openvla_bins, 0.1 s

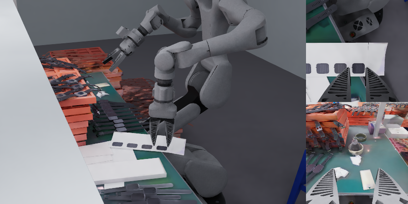R -233 -187 2256, -71 71 1, -35 -36 86, 119. L 32 154 1674, -4 92 39, 99 8 -10, 45. Base. Camera 813, 0 -92 -38

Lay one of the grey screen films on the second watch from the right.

128 128 128 128 128 128 252 128 128 128 128 128 128 98 128 128 128
